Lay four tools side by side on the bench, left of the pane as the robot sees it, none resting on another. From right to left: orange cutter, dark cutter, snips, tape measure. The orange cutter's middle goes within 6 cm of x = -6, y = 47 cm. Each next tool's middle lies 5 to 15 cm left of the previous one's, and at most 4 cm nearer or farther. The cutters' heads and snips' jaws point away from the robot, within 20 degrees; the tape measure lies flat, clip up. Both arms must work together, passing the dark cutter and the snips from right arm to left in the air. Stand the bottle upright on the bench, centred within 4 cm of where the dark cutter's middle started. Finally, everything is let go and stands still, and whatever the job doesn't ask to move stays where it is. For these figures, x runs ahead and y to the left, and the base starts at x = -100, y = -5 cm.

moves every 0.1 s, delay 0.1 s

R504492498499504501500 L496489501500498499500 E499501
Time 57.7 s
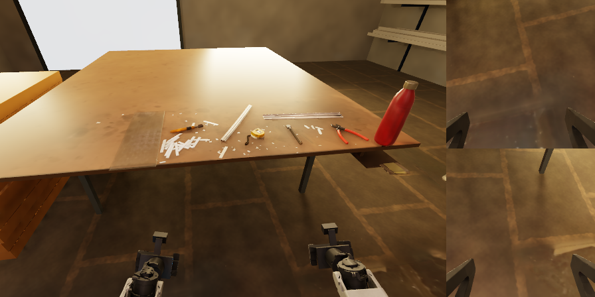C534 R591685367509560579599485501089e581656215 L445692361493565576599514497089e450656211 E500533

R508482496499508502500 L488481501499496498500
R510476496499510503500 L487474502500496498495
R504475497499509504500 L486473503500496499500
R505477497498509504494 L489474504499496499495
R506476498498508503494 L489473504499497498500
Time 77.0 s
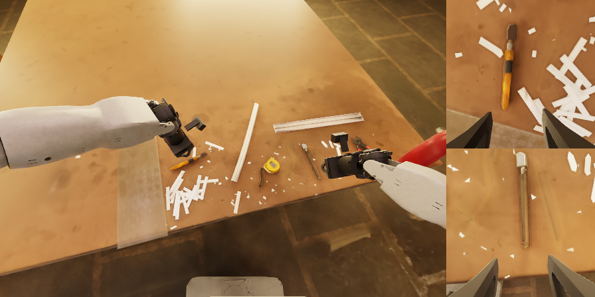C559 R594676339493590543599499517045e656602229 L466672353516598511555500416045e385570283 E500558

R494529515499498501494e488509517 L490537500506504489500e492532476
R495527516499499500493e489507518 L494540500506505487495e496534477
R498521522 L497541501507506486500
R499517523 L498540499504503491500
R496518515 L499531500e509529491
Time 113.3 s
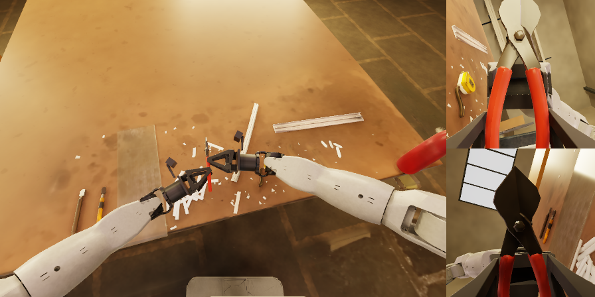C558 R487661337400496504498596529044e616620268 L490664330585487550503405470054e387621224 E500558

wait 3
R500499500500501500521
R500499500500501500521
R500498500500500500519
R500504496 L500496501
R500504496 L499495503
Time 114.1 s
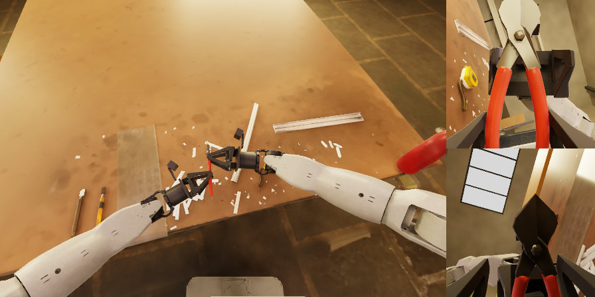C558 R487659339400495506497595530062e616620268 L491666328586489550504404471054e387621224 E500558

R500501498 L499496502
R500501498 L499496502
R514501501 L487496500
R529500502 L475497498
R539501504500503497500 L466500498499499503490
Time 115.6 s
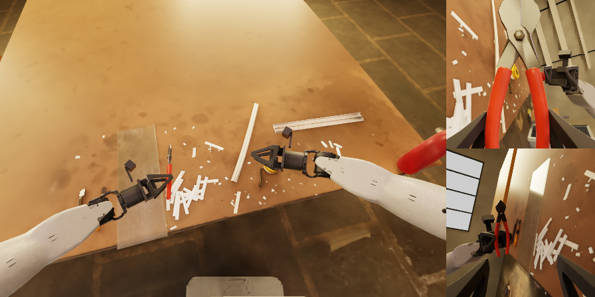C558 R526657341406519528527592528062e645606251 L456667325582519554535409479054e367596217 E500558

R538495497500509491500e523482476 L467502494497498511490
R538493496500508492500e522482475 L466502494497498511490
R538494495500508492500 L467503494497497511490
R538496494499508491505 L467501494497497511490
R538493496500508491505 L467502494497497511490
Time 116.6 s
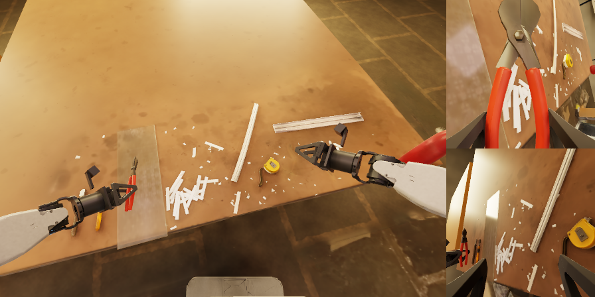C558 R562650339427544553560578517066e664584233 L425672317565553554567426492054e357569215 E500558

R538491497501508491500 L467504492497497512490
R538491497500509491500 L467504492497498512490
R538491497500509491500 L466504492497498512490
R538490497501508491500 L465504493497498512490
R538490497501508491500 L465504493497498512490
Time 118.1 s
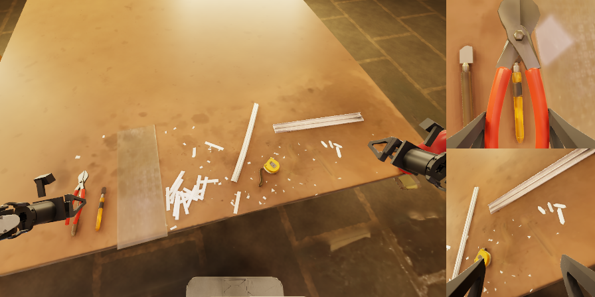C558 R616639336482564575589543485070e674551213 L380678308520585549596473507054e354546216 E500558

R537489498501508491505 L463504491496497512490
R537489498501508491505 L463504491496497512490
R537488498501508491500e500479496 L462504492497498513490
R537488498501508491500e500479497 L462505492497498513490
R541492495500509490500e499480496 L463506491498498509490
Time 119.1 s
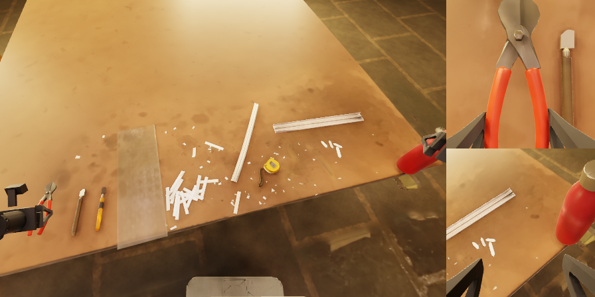C558 R652630334522562576590516461073e674538208 L349686301497590543599498511054e354547215 E500558

R534490498501508492500 L485525497
R529491499501506493500 L494524498
R523493499500505495500 L497520499
R514495499500503497500 L497511499
R512495499500502497500 L494505500
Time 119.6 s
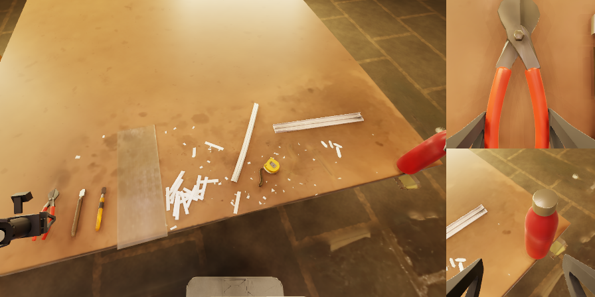C558 R666627333537558573587506451073e674536207 L347697299497590543599498511054e355559214 E500558

R513496498500503497500 L491502501
R514496498500503497500 L492502501
R511496499500502497500 L494502500
R510496499500502498500 L494501500
R509496499501502498500 L493501501
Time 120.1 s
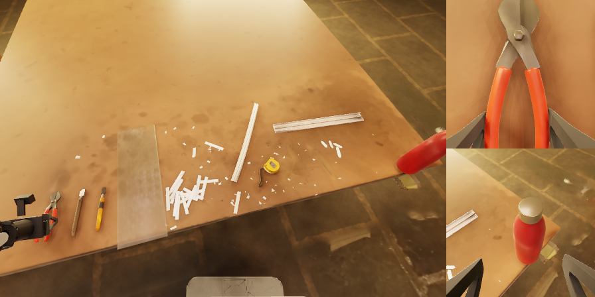C558 R670625333542556571585503448073e674535207 L346700298497591542599498512054e355562213 E500558

R510496499501503498500 L493500501
R510497499500502498500 L495501501
R506499499 L494499502
R503499499 L494498502
R501499499 L493497502
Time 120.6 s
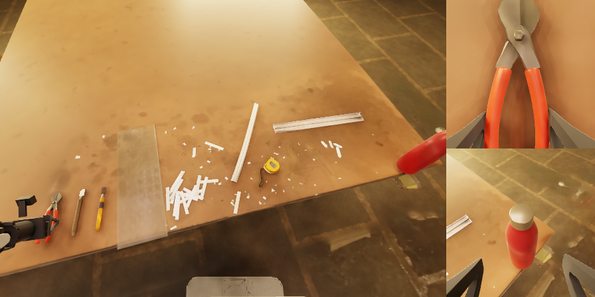C558 R674625333545555571584501446073e674535207 L346702298497591542599498512054e355563213 E500558

R501499499 L494497502
R501499499 L494497502
R501499499 L493497502
L495497502
L497497501
L498498501
L499498501
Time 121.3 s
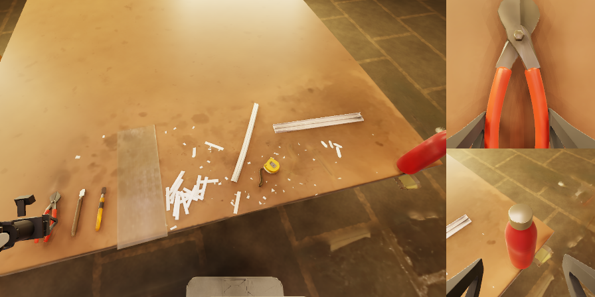C558 R674625332545555571584501446073e674535207 L345701299496590542599499512054e355563213 E500558

L499498500
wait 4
L500499500500500500521
L500499500500500500521
L500499500499500500519
L501501497
L502501497
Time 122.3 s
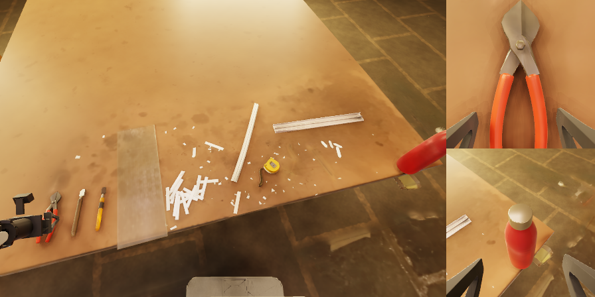C558 R674625332545555571584501446073e674535207 L344700300495590544599500512073e355562213 E500558

L501501497
L501501498
L502481498
L502478499
L499463501500502500500
L500472502
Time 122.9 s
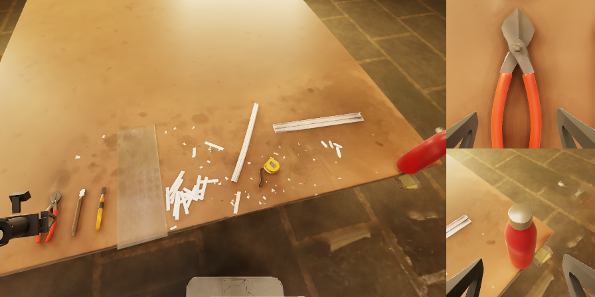C558 R674625332545555571584501446073e674535207 L344694300495590543599500512073e354556214 E500558

L509466503500503500500
L520459504500505500500
L533465504500506499500
L529472508501506501500
L530481507501504500500
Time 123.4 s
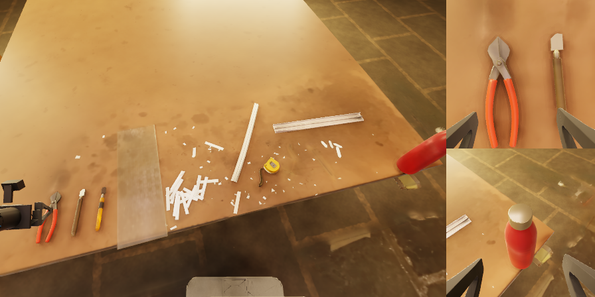C558 R674625332545555571584501446073e674535207 L352678302498590543600500505073e354540217 E500558

L534489506500504499500
L538492508500505499500
L537494509500505500500
L539496509500504499500
L540499508500504499500
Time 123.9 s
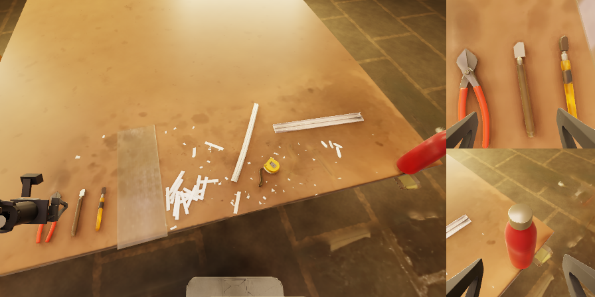C558 R674625332545555571584501446073e674535207 L368674305500590543600501498073e354538217 E500558

L539500507500504499500
L540500507500505498500
L539500507500505499500
L538499508500504499500
L540499508500504498500
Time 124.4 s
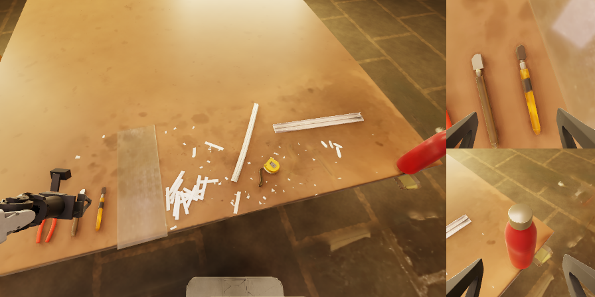C558 R674625332545555571584501446073e674535207 L386674309503590543600501491073e354546217 E500558

L540499508500505499500
L539499508501505499500
L540499508501504498500
L540499508500504499500
L540498509500504499500
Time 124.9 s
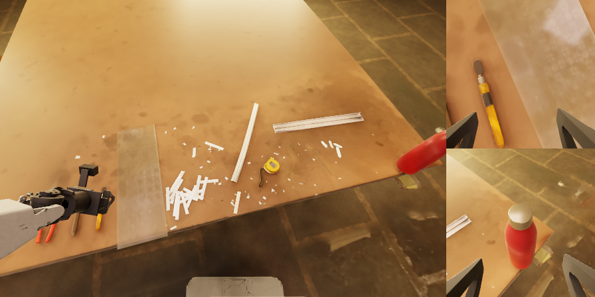C558 R674625332545555571584501446073e674535207 L403675312506590542599501483073e355559216 E500558

L541498510500504498505
L541498509500505499505
L540498509501505499500
L541497510501504498500
L540498510500504498500
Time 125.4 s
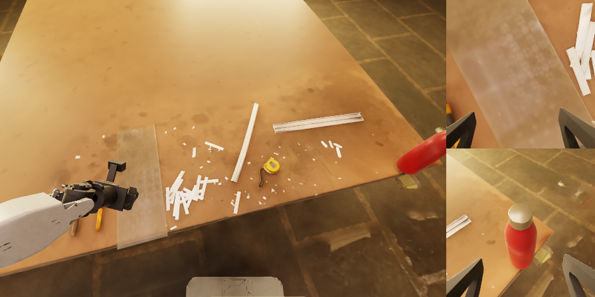C558 R674625332545555571584501446073e674535207 L422675316510591541597501476077e358575217 E500558

L540497510501504499500
L540497510501505499500
L542498508500505498500
L540498508500504499500
L540496510501504499500
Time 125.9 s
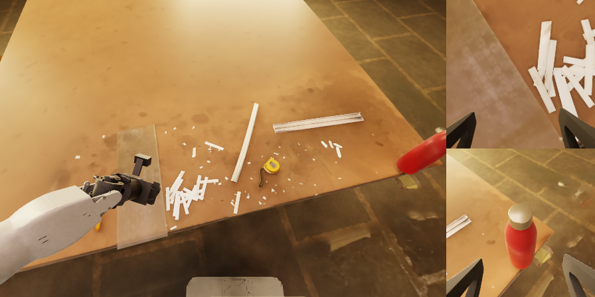C558 R674625332545555571584501446073e674535207 L439675320513590541595501469077e365591220 E500558

L541496510501505498500
L540497509500505499500
L539497509500504499505
L541497510501504499505e516515525
L539497510501505499500e514510528
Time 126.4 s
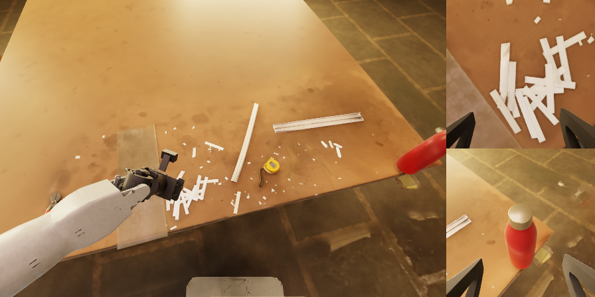C558 R674625332545555571584501446073e674535207 L458675323517590540592500461080e374605227 E500558

L539494513501505500500e515510529
L537492517501504500500
L539492515501504498500
L539496510500504498500
L539499508500505499500e517505530
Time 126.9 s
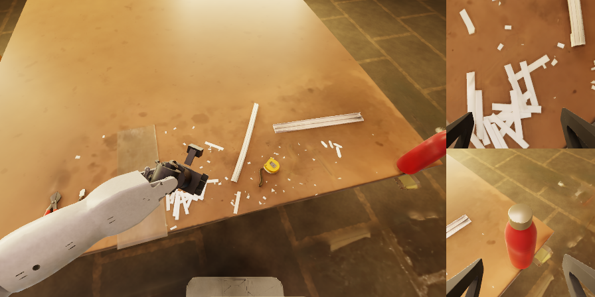C558 R674625332545555571584501446073e674535207 L476674328520590539589500455081e382612238 E500558

L539499508500505500500e516501534
L540494513501505500500e518501536
L539491518502504499500
L540491516502504498500
L539496510500504499500e522502530
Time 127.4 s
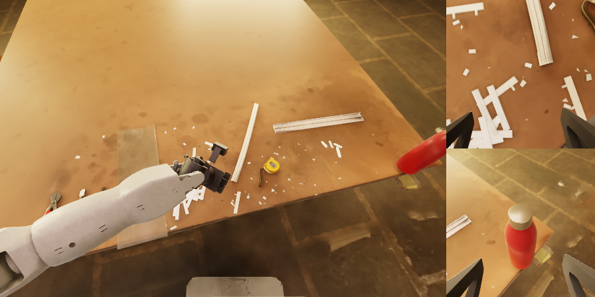C558 R674625332545555571584501446073e674535207 L494674331523590537585500447081e392616251 E500558

L538499508500504500500e521497533
L539496510500504500500
L538490517502504499500
L540492514501505499500e525496532
L538497509500505499500e523491533
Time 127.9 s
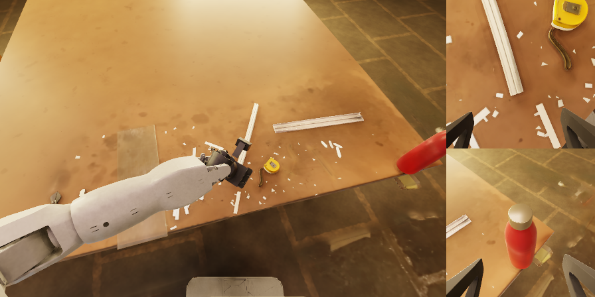C558 R674625332545555571584501446073e674535207 L512675335525590535581500442081e403618264 E500558

L539496510500504499500
L539493513501504499500
L537494510500504499500e525491529
L525496505e514484527
L520495506500502500500
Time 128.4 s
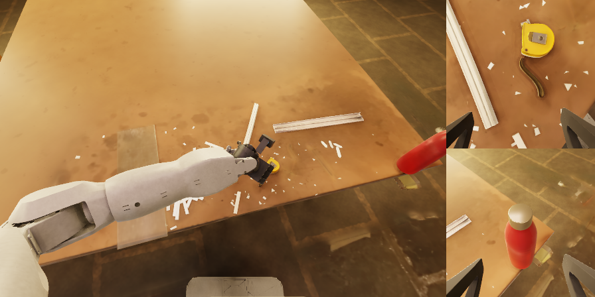C558 R674625332545555571584501446073e674535207 L529675337528590532576500435081e415616276 E500558

L516495510501502500500
L516497507e510484520
L518496502500502499500e509480523
L513494505
L510493508
